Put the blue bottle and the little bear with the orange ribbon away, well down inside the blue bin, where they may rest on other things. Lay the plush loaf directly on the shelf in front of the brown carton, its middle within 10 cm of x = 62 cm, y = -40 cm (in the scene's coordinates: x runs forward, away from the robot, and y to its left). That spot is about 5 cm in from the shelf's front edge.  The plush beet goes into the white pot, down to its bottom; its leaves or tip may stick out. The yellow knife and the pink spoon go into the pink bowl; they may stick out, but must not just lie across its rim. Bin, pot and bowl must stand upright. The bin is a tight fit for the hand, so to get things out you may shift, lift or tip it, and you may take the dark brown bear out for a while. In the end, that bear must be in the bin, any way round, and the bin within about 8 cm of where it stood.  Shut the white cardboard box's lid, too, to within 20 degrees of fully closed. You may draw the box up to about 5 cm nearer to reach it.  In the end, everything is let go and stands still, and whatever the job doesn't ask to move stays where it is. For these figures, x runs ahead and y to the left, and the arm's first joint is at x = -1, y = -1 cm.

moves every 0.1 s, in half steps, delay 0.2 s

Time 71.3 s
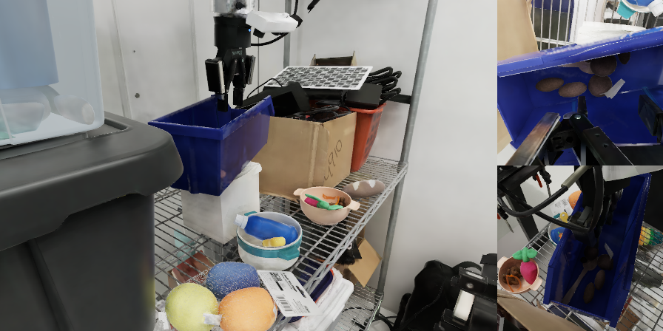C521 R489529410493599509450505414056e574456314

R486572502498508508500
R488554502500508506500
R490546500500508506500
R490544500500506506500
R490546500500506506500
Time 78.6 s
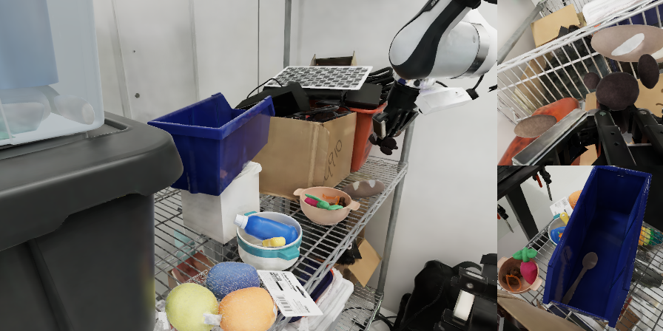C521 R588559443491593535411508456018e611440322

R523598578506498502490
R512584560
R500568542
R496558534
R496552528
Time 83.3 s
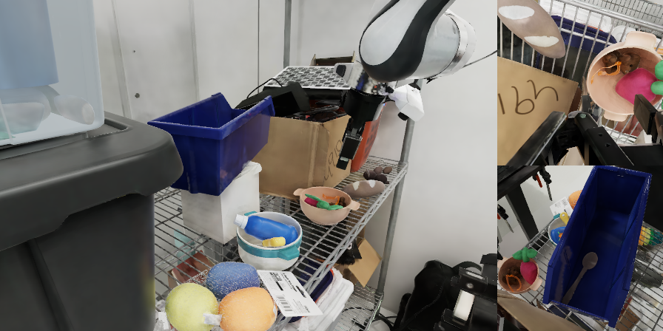C521 R552559412487597521465515408048e603431313

R472506496494432478506
R474508496494434478507
R474506498494434478500
R474506498494434478500
R472506500494434478500
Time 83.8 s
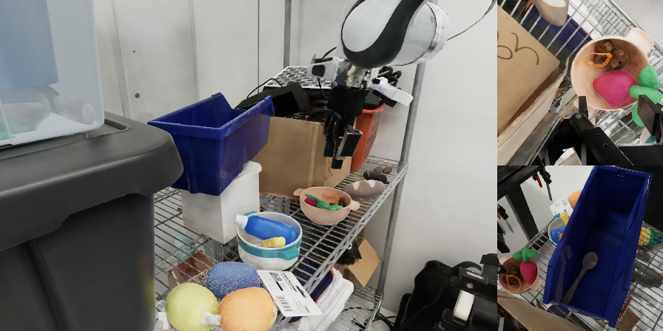C521 R545558409492599512510512401055e603433315

R472506500494434478500
R472506502494436478500
R478506504496448482505
R482508504498458484505
R490508506500472488500
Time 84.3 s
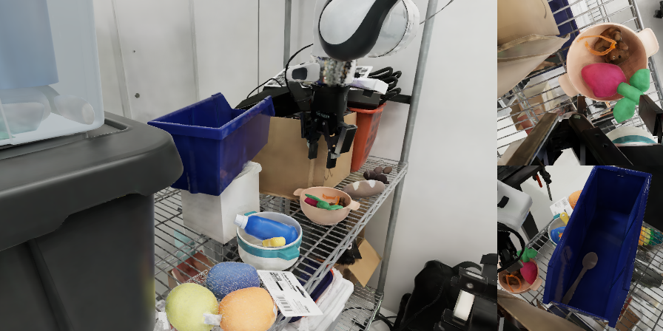C521 R538558407499600505551504414057e601437318

R498508506502484490500
R502506506502494492500
R506504504502498492500
R506504504502498494500
R504504502504498494500
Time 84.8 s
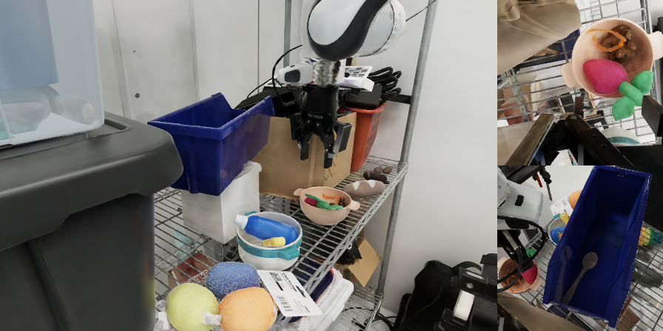C521 R536558407502600503563501423062e599440319

R504504502502500494500
hold
hold
hold
hold
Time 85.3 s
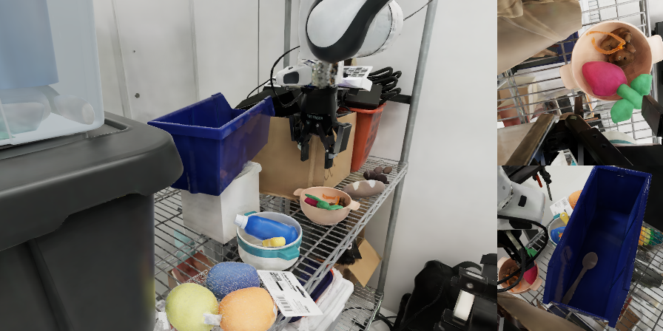C521 R536559407504600504565500424062e599440319

hold
hold
hold
hold
hold
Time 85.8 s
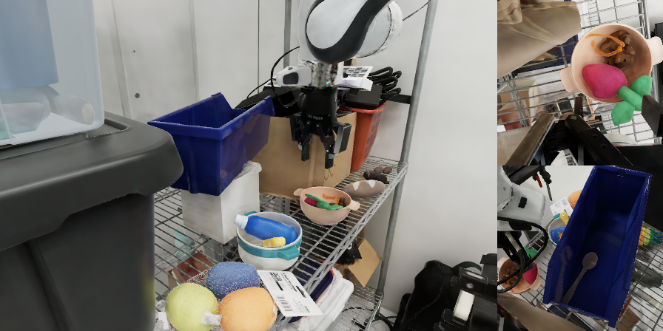C521 R537559408505600504564500423062e598441319

R506502498500514502500
R514506498500526506500
R524510496498546508500
R532514492496558512500
R534516490496568516500
R536518488496572518500
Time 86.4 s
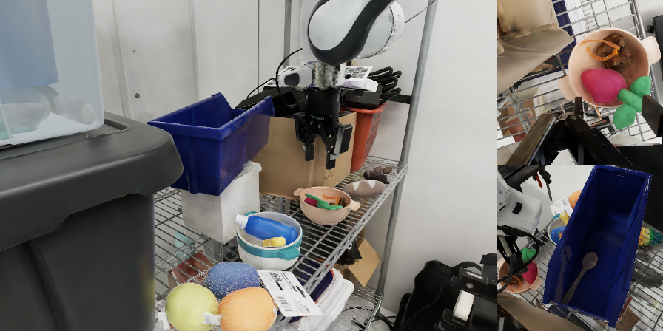C521 R539560408506600504551500414062e599441319

R538516488498572520500
R540512486498574520500
R536524488498566518500
R532538490498558516500
R520562496500538512500
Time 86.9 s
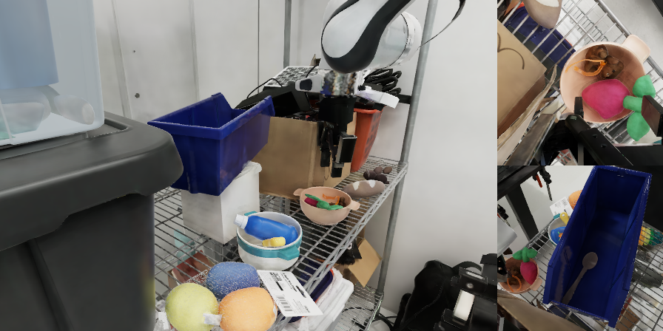C521 R546565409499600500509500400062e601441320

R508586504500522510500
R498590504502510508500
R494588506502506508500
R492576510502504508500
R490564512504504506500
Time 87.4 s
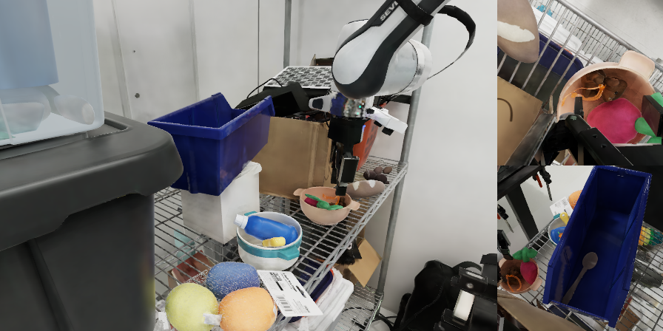C521 R550577408496600499490499401062e601445323

R490548512504502506500
R490536508504502504500
R492522508504502504500
R494510508504502504500
R494504510504502504500
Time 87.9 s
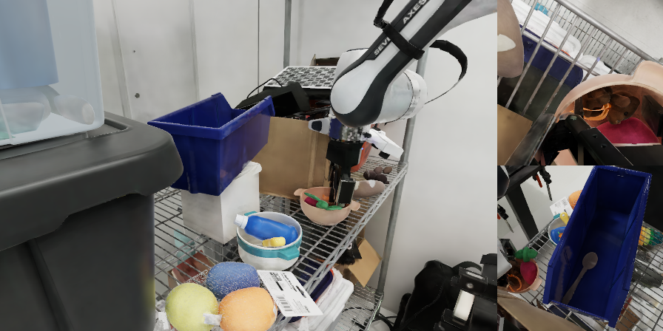C521 R549588407495600498489498401062e600452326

R496500510504502504500
R496500508504502504473
R496502508504502504473
R498502506504502504476
R498502502502502502482
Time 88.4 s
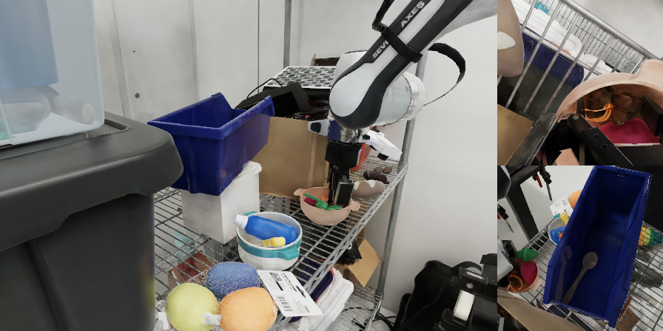C521 R549588408495600499489498401056e600453326

R500502498500500502483
R500500496500500502484
R500500496500500502484
R502500496
R502500496
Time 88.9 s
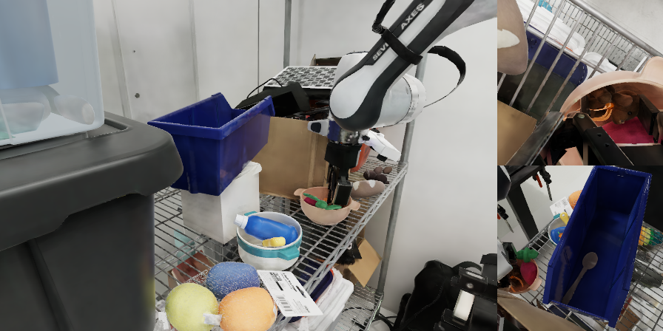C521 R548589409494600501488500401051e600453326

R502498496
R502498496
R504502494498498500493
R504502494
R504500498
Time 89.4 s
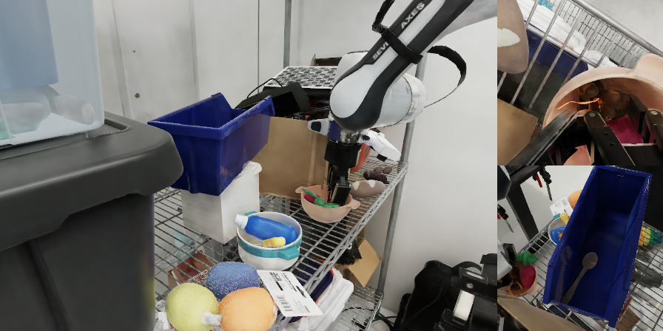C521 R548589409493600501488500401034e600453326

hold
R502498494500500500491
R500496490500500500491
R500496486500500500485
R498494484500500500492
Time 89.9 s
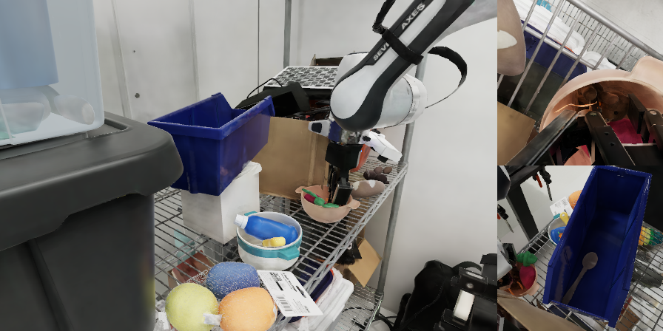C521 R549589408493600500488500401029e600453326

R498494484500500500476
R498494488500500500478
R500494490500500500478
R500494492500500498478
R500494492
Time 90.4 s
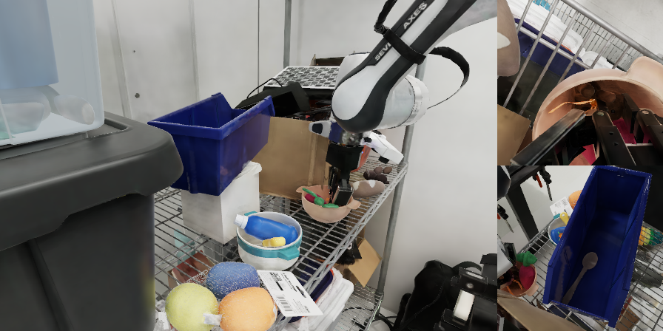C521 R549589407493600501489500401021e600452326

R500494492
R498494494
R498494496
R498494498
R498474502
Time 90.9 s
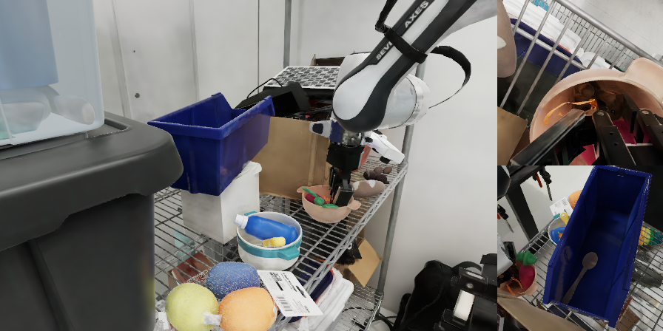C521 R549589406493600500489499401021e600452326

R498456504
R498428504
R500408500
R500382496
R502364492
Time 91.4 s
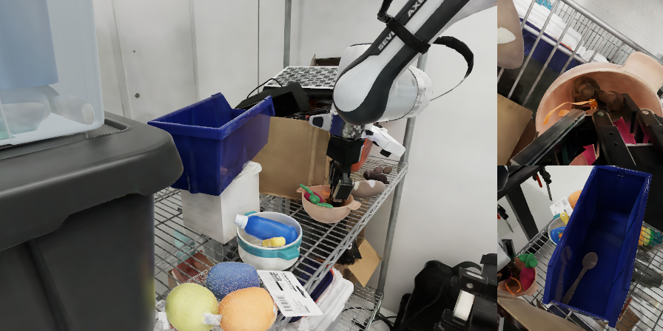C521 R548584407493600502490501401021e601448324

R502374490494504500490
R506392488494504502490
R508434488494502502490
R508468488494502502490
R506492490494502502490
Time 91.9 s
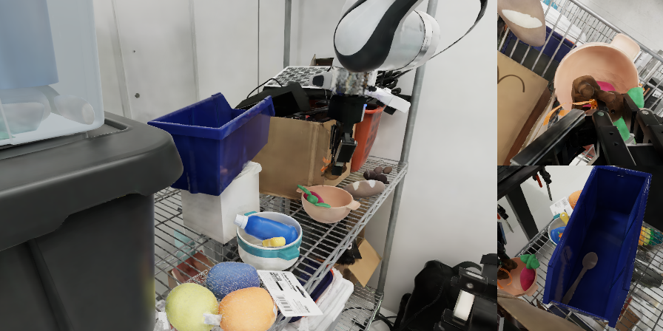C521 R548562408494600503489502401021e602436318

R502502492494500502490
R500500496
hold
R498496502
R498496504
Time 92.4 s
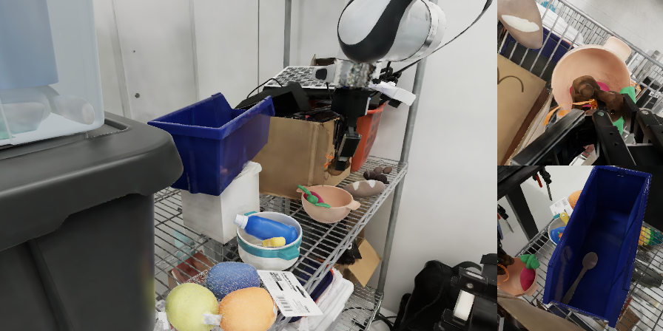C521 R549560406494600502489501401021e603434316

R498498506
R496498506
R496500506
R496502504
R498504502
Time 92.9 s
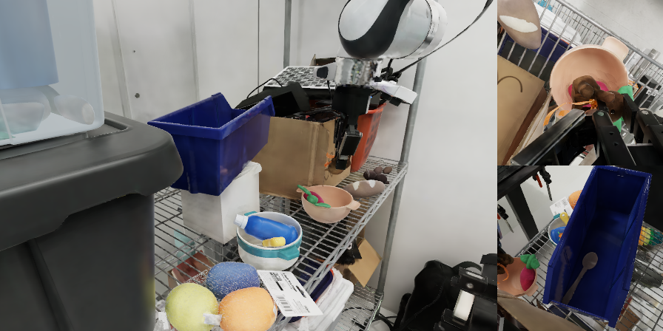C521 R549559406493600500489499401021e604434316

R498506502
R498506502
R498506502
R498504502
hold
hold
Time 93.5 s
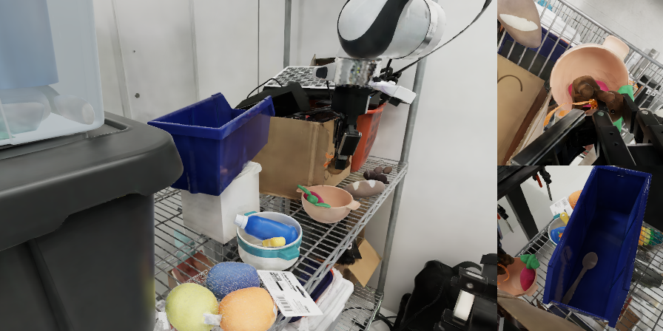C521 R549559406493600500489499401021e604434317

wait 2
R482476484502504498490
R464454470502508498490
R438418444504516496490
R423388421504522492490
R417368401504524490490
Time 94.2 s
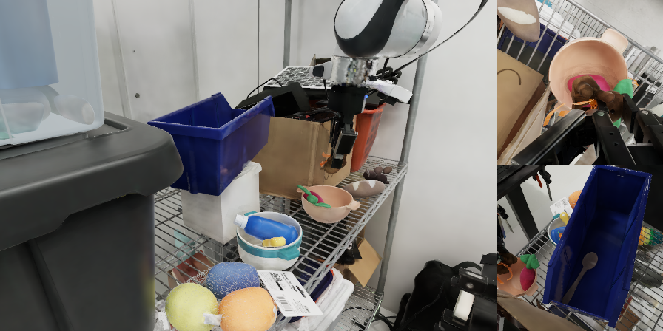C521 R545558405492600501488500401021e603433315

R419360391506526490490
R427362390506528490490
R435368392506528490490
R427380410504526490490
R414390429504524492490
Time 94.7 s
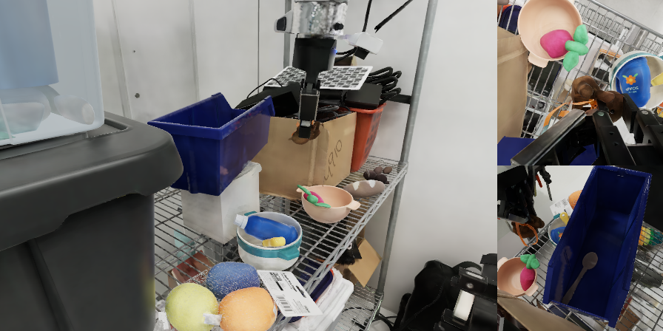C521 R524535391495600504476503403021e597423303

R390420471500518496490
R370444513498514500490
R354468545496510504490
R342486567494508506490
R354528567490508506490
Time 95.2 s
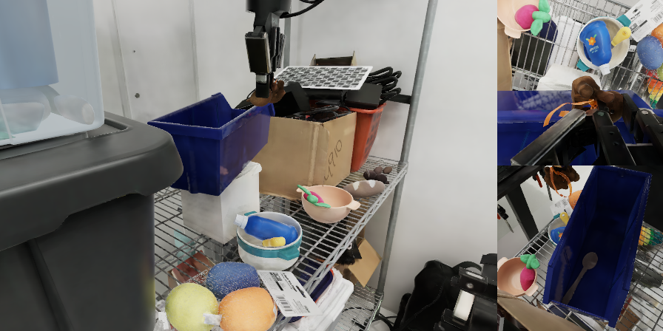C521 R503515379496600504468503405021e590422297

R366560561488508506490
R402588551488508506490
R432596544490508508490
R462594532488508508490
R480598514486506506490
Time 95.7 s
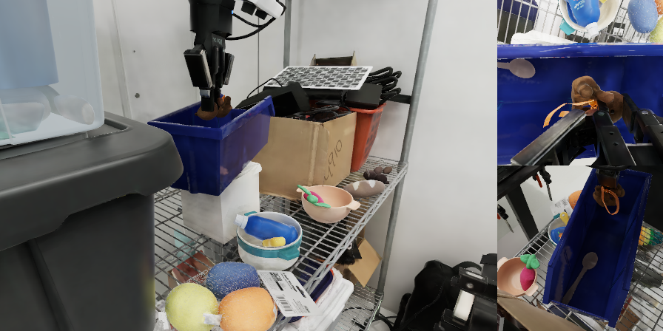C521 R480524384494600495468494405021e575444308

R486590502488504504490
R488582498490502502490
R486570496492502502490
R486562498492502504490
R488540500494502504490
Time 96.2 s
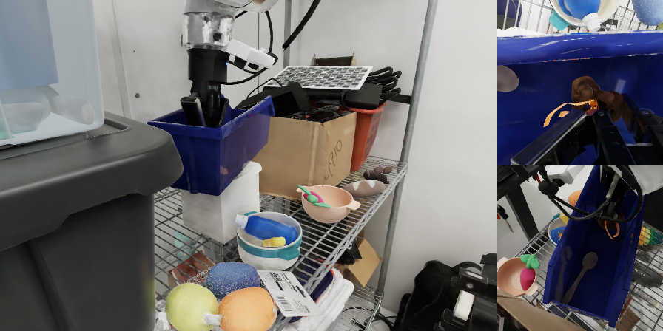C521 R478543385492599487466485407021e571459313

R490520504
R492504506500500502514
R494496506502500502514
R496494504502500500514
R498498504500502500507
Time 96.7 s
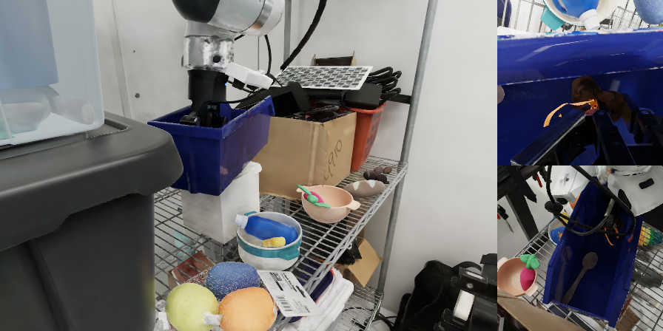C521 R476550384491598484466482408024e570465314

hold
hold
hold
hold
hold
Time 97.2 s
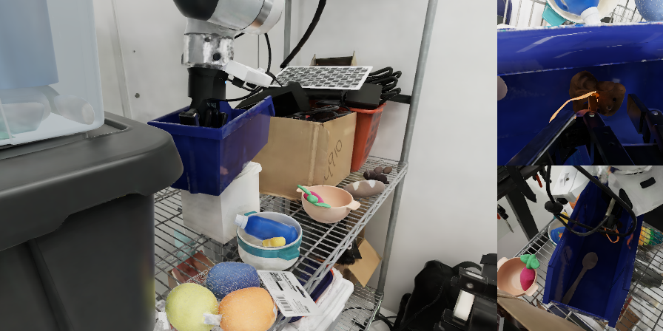C521 R476549385490598484466482408035e569466314

hold
hold
hold
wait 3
R504474504
R506450508
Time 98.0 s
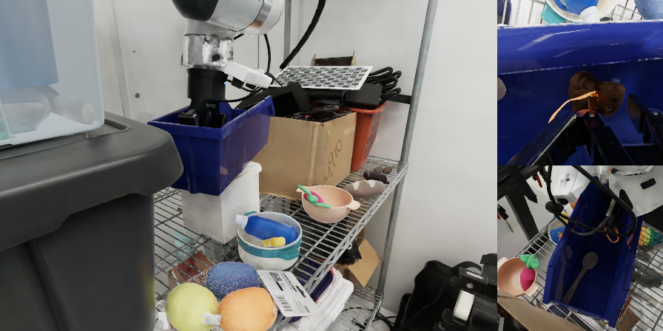C521 R476550385491598484466482408035e569466314

R508420514
R510400516502500500500
R512388520510498498506
R514384522516498496506
R518386526524498490514e506430480
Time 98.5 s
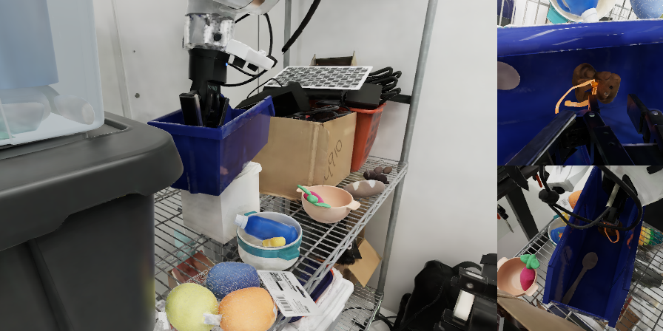C521 R477540387490598485465482408035e569465314

R524390530532500486509e508418472
R526406530534500484513
R526422524530500484505
R526454516522500488500
R524480512514500490500
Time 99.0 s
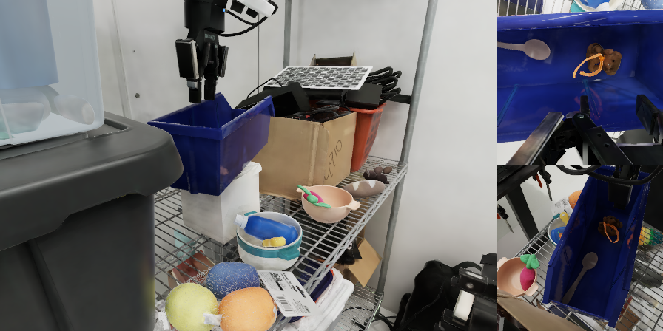C521 R477519392493600499465496407054e569457311

R522498510508500494500
R520504510506500494500
R518504508506500496500
R514500508506500496500
R512502504
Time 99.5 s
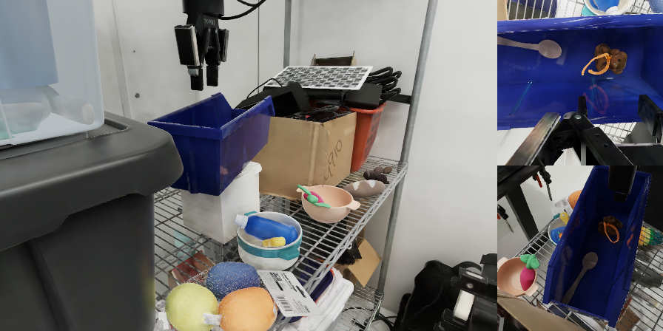C521 R478515393496600504464502407055e569453309

R510506498
R508512494
R504514494
R502512496
R502506500
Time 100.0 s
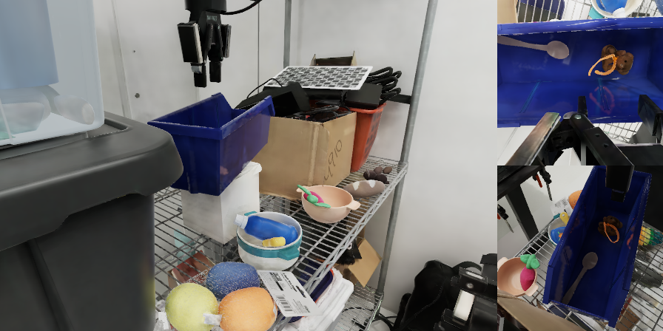C521 R480514394497600507464505407055e570451308

hold
hold
hold
R496498500
R496500498
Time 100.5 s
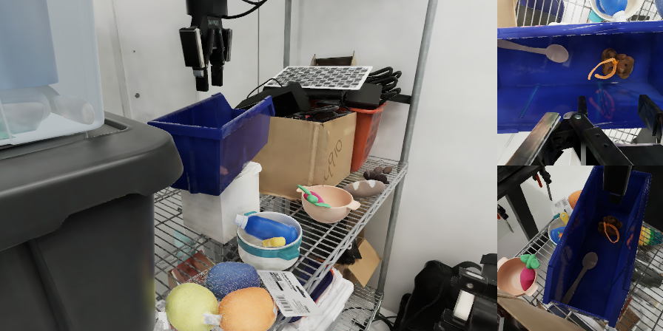C521 R481515394498600506464505407055e571451308

R496500498
R496500498
R496500498
R496500498
hold
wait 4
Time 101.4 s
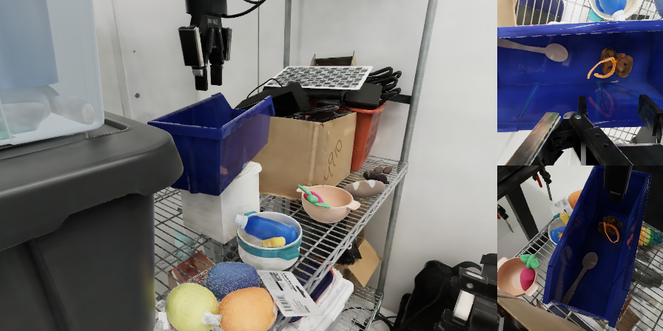C521 R480515394498600506464505407055e571451309

R510510518502488498500
R520520534504478496500
R536536560508460492500
R547550582510448490500
R547576584508450492500
R542598576504456496500
R530618554496470500500
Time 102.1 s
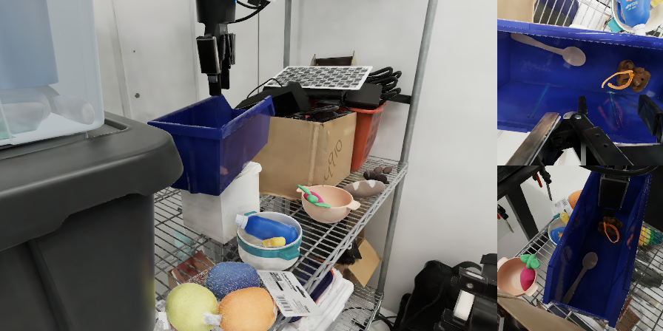C521 R486519401501600509482509402055e572453311

R518628536492482504500
R506616522492490506500
R498602518492494508500
R492576514494496506500
R488556514496496506500
